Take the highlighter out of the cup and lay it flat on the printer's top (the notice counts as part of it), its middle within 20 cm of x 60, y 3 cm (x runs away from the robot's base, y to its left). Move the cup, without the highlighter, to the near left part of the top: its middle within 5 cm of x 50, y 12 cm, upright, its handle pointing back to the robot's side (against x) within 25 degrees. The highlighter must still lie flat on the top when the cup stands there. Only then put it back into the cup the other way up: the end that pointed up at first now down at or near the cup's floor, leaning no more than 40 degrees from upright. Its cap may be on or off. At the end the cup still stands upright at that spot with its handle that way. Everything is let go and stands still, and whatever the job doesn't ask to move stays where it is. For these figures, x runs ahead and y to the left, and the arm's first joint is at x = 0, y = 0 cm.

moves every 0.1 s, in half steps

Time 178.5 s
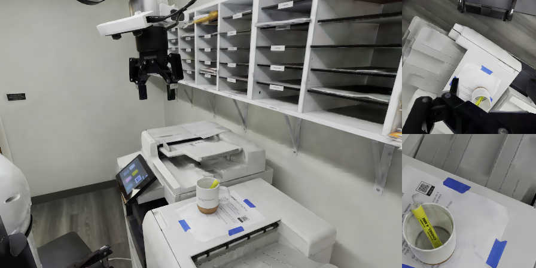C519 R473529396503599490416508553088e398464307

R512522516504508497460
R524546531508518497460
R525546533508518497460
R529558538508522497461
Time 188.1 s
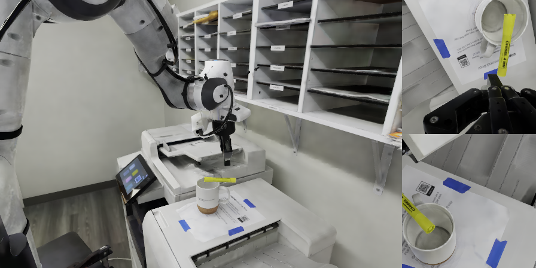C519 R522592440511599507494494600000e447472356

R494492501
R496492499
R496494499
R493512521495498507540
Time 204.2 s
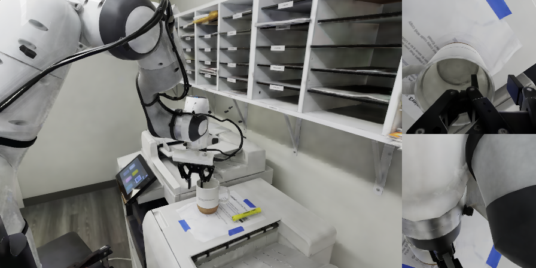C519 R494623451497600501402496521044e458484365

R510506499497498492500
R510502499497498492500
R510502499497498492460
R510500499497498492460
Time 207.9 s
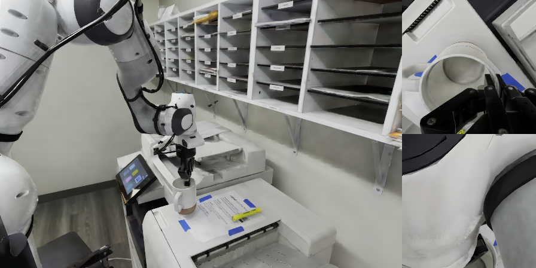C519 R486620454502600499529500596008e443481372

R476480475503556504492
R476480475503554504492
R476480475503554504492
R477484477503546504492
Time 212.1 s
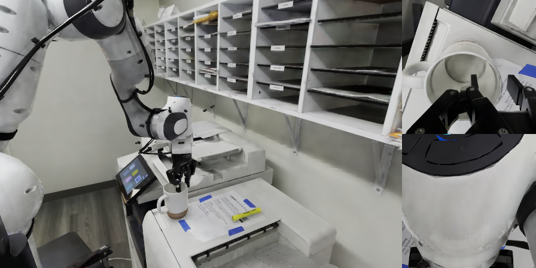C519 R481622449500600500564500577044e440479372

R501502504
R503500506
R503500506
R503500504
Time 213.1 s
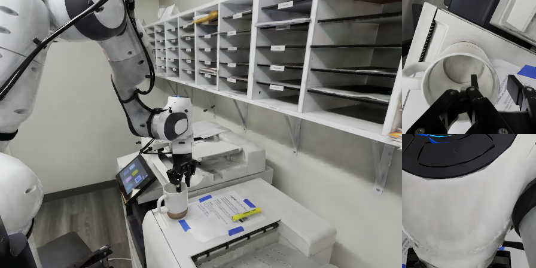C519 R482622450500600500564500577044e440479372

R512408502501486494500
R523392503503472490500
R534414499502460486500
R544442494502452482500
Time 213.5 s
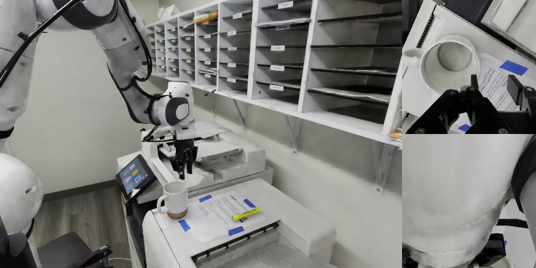C519 R485609453503600503553496585044e438475367

R554476484500448482500
R562498479500446482500
R573516474500446482500
R581530469499446480500
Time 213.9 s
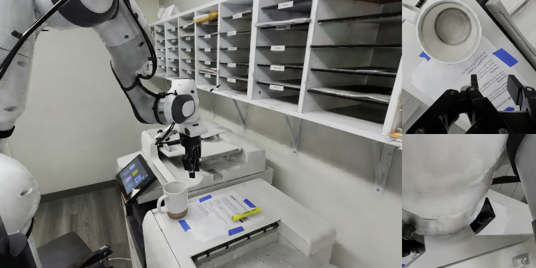C519 R494608450509600503528494596044e440475366

R559530474498460484500
R556538470498462486500
R558540470498460484500
R553534473500464486500
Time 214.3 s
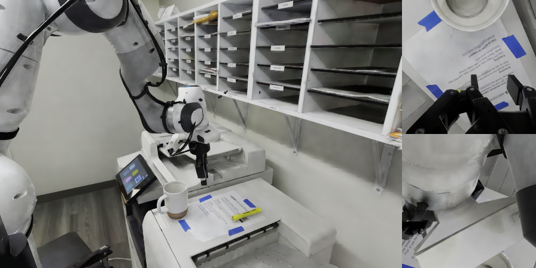C519 R504613446513599503509495599044e444477367

R560540466500462484500
R564544463500460484500
R558540466500462486500
R562544463500462486500
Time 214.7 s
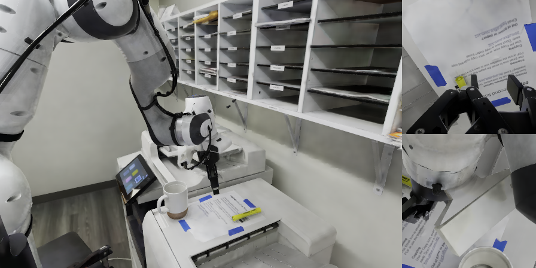C519 R513619440518598505491497600044e449480368

R560542466500460484500
R558540468500462484500
R537530479502472488500
R530524484503476490500
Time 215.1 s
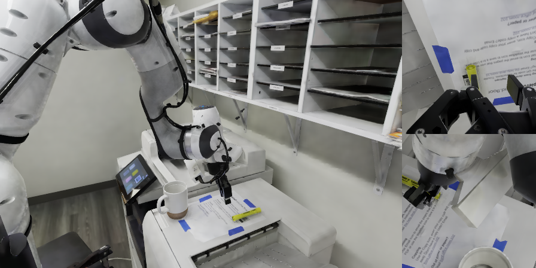C519 R522625435522597507476499597044e454483368

R527518488503478490500
R525516489503478490500
R525514491503480492500
R521512491503482492500
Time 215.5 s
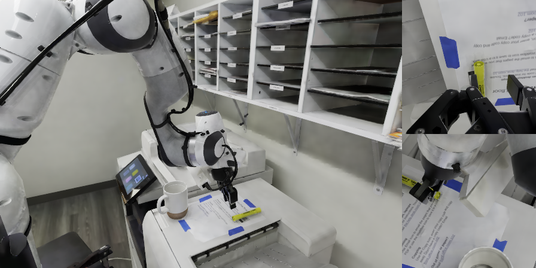C519 R525628432524597508468500595044e456485368

R518510496503484494500
R516508498503486494500
R516508500505486493500
R514508502505486493500
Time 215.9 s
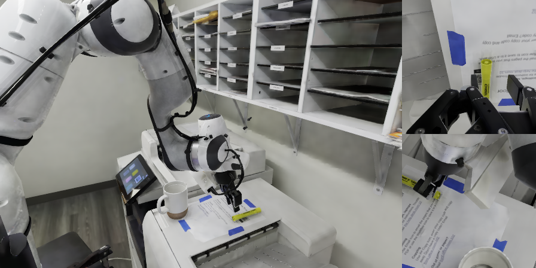C519 R528630431524597509463500593044e458486368

R512508502505488493500
R507504505503490494500
R503502508503492495500
R501498510503494495500
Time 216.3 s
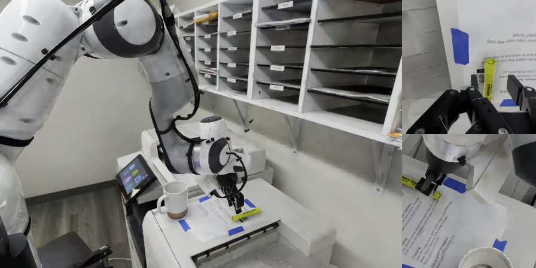C519 R529631430525596510461500592044e459487368

R501496510503494495500
R499498508503494495500
R499498508503494495500
R499498506503496495500
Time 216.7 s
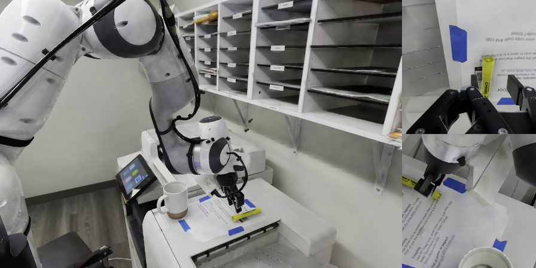C519 R529630431525596511459500591044e459487368

hold
hold
R495500497
R494500499
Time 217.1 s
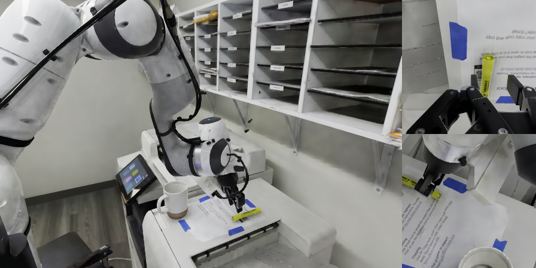C519 R530631431527596512458500591044e459487368

R494500499
R494498501
R498498498
R500496498
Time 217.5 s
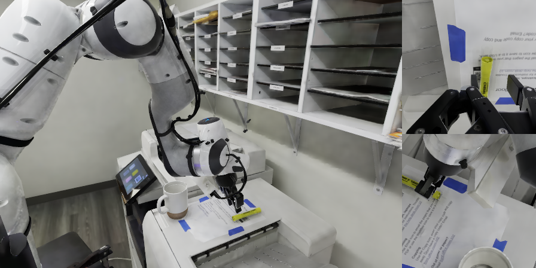C519 R529631431527596512459500591044e459487368

R500496498
hold
hold
hold
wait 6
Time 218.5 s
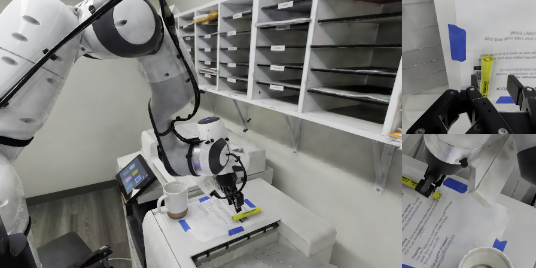C519 R529630431527596512459500591044e459487368

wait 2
R502514500
R504526501
R508540503
R511550505500502500500
R513554508
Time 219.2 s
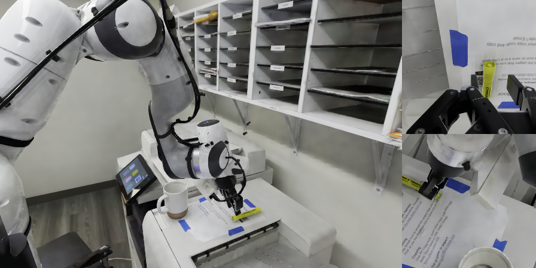C519 R528633430526596512459500591044e459488369

R516544512
R518540514
R520536515
R520534515
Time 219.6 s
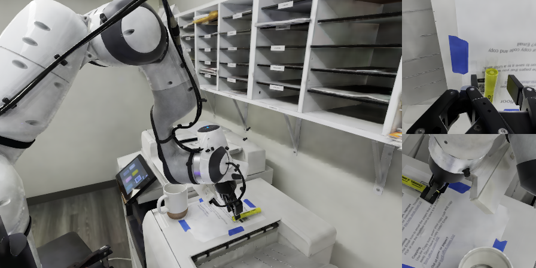C519 R529637430526596511459500591044e461491371

R520536515
R520536513
R520536513
R518530514
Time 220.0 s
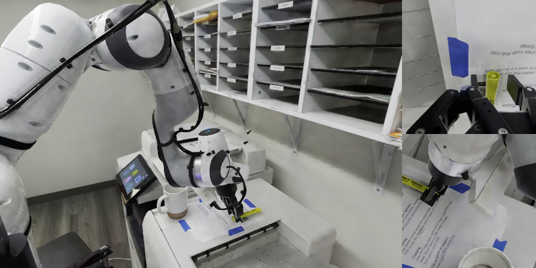C519 R529640430526596511459500591044e462493372

R518524514
R516520514
R516516512
R516516512
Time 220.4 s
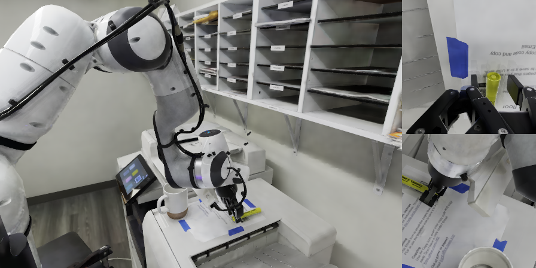C519 R529641430526596511459500591044e462494373

R514516512
R514516510502502500460
R509512507500502500460
R505506503500502500460
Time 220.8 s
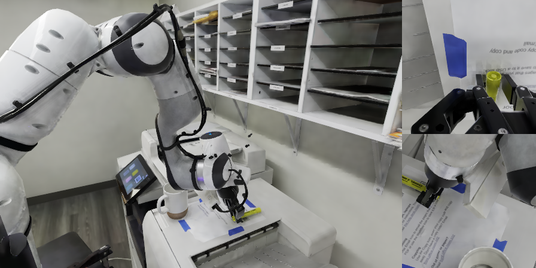C519 R531643432527596512460500592027e463496374

R502500502500502500469
R500496500500500500478
R498496498500500500483
R498496498500500500483
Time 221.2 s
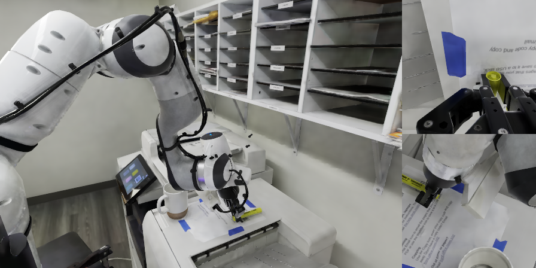C519 R532643432527596512460500592017e463497374

R498496498500500500483
R498498498
R498498498
R498498498
R498498498
R498498498
R497498496
R497498496
R497498496
R495498497
R496498499
R498498498
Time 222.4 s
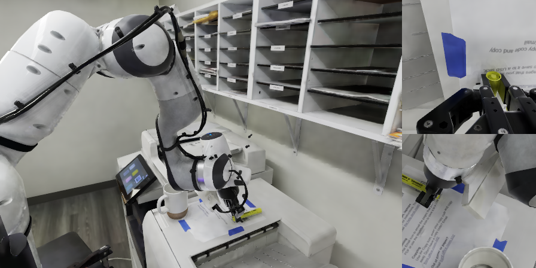C519 R531643432527596512460500592017e463496374

R498496498
R500496498
hold
hold
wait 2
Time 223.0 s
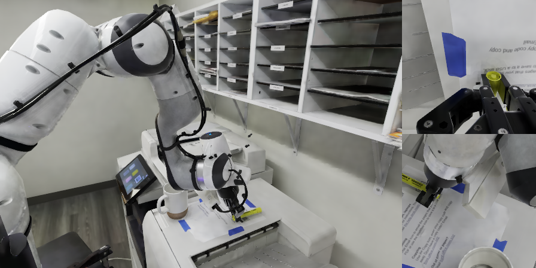C519 R531642432527596512460500592017e463496374

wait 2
R496468501498500502490
R492434501
R464398503494504515490
R434374503488508528490
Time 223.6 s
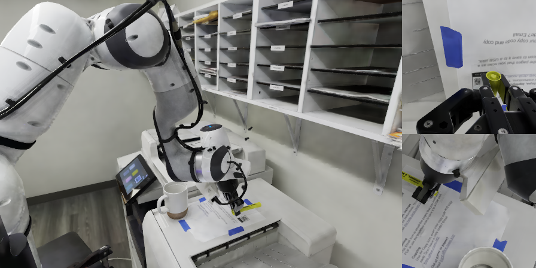C519 R529635433524596511462499592017e460491371

R407364503483512541490
R393362502482512545490
R387370501482514547490
R387378501482514549490
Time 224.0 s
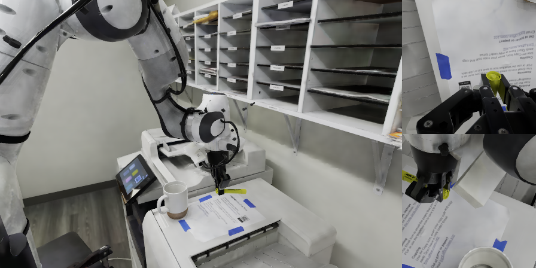C519 R513615435502600502469499595017e453478361

R390384505484514549490
R396386510487514550490
R397388514487516550490
R397390516487516552490
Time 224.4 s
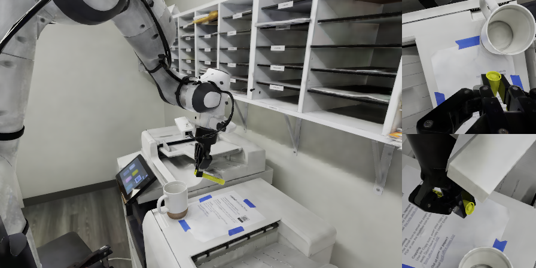C519 R494598436477597496476499597017e447473356

R397402518487518552490
R400412520489518552490
R412440518488520548490
R427464516488520542490
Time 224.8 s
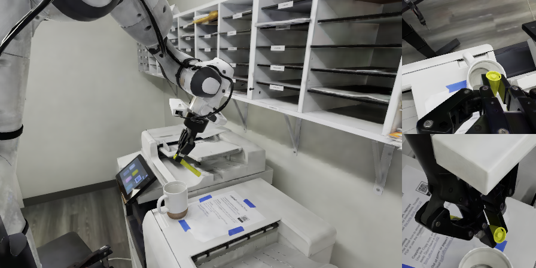C519 R477586439452588495483496598017e446472356

R443480512489518536490
R467492511489514526490
R478500513489512524490
R482502513491512521490
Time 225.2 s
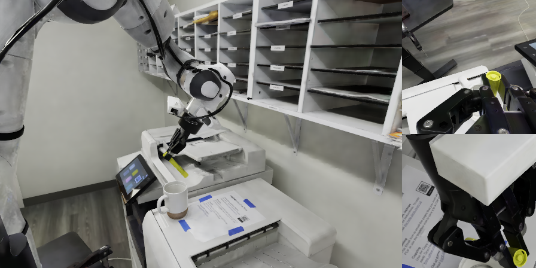C519 R468585439441581495487496599017e447473356

R484502514491512519490
R488502514490512517490
R491500511490510515490
R491500511490510515490
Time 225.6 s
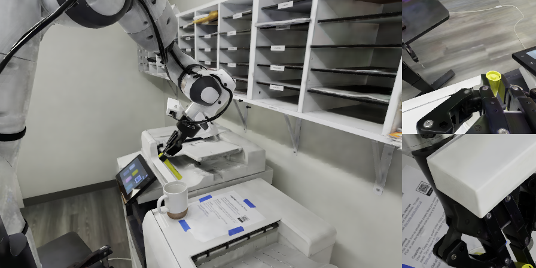C519 R464586440435576496490496599017e449474357

R493500511490510515490
R493500511490510515490
R499498510491510511490
R505496509491508509490
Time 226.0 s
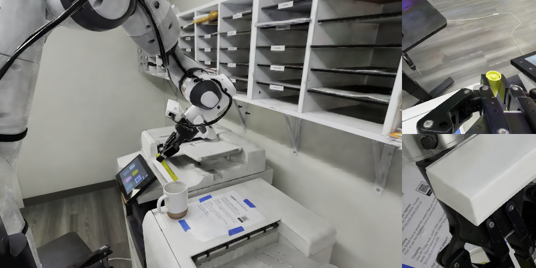C519 R462586440431573497492496600017e450475358

R509494509491506507490
R509494509491506505490
R511494509493506505490
R511494509493506505490
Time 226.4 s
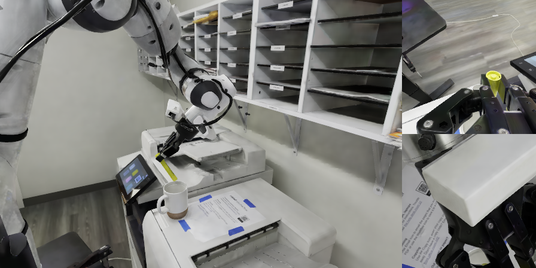C519 R462586441431572497492497600017e450475358

R511496507492506503490
R509500505494504503490
R506502501
R502502498
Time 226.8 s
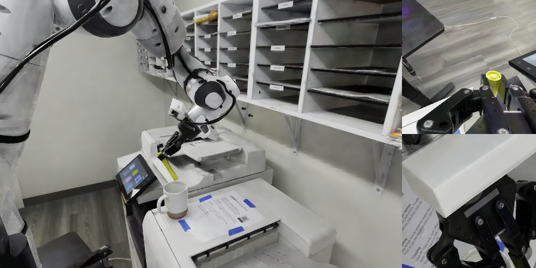C519 R463585442429570498496499600017e452477358

R501502496
R499500496
R501500494
R501500496
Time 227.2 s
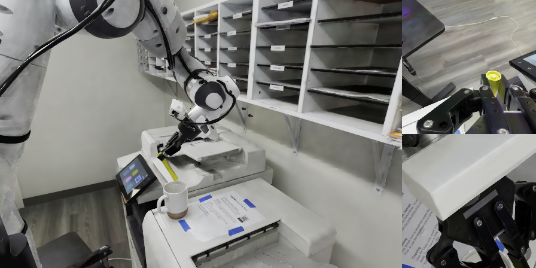C519 R463586442429570497495499600017e453477359

R501500496
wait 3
R502520498
R506542497
R510570499
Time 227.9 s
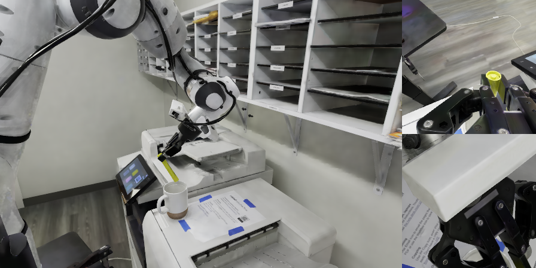C519 R463587441429570496495500600017e453478359

R512596502
R511584505
R511586507
R511580509506498497490
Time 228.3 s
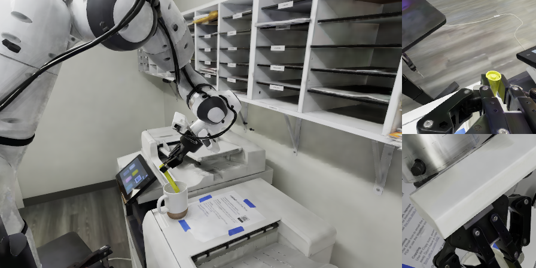C519 R464598440428570496496502600017e458482362

R514576510505496495490
R512558511506496497490
R512552513506496497490
R512548513508498497490
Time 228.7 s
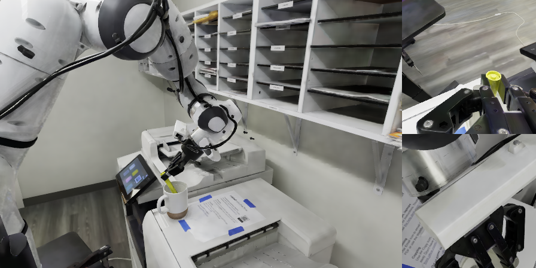C519 R465605440428569495496503600017e460485363

R514546512507498495490
R512544511507498495490
R512542511506496497490
R510540511506496497490
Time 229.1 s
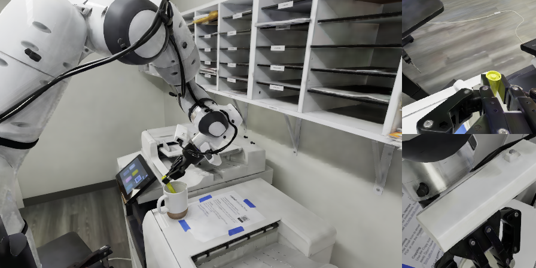C519 R466608440428570496496502600017e462487364

R510540511506496497490
R510540511506496497490
R510536511505498495490
R510530511507498495490
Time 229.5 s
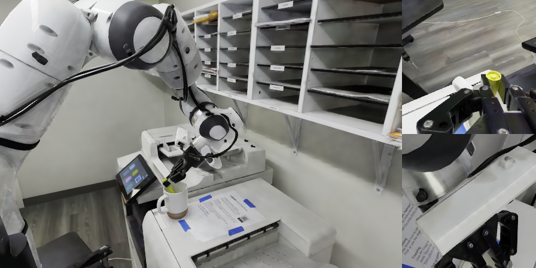C519 R466611441428569495496502600017e463489365

R507524509507498495490
R507520507505496495490
R507518507506496497490
R507518507506496497490
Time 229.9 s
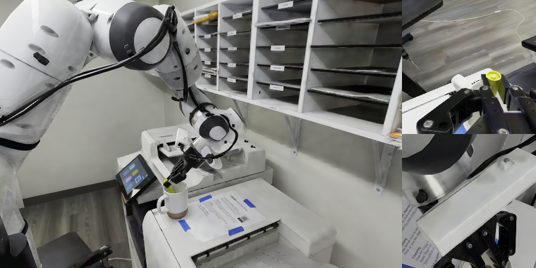C519 R467612441429570496495501600017e463489366

R505516507506498497490
R503512506
R501506504
hold
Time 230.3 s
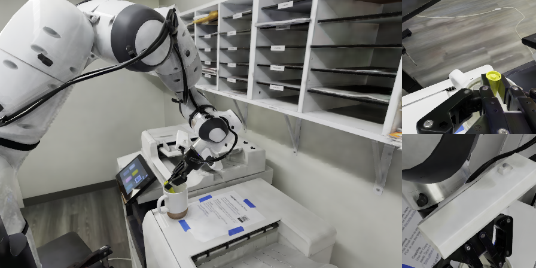C519 R467614441430571496494500600017e463490367

hold
R498496502
R498496502
R498498502
R498498502
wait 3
